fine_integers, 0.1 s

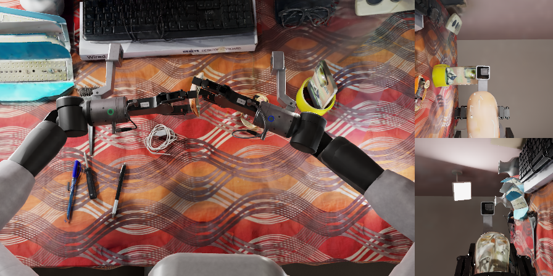R 475 35 186, 40 92 0, 0 0 -100, 51. L 442 53 188, 11 -99 0, -1 0 100, 70. Camera 126 23 1100, 25 0 -97, -2 -100 0
47475,3523,18620,-15465,3225,-3221,5088,44170,5295,18764,15718,767,907,6978

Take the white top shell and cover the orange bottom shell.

47475,3523,18620,-15446,3234,-3221,1052,44170,4362,18685,15751,744,871,7040
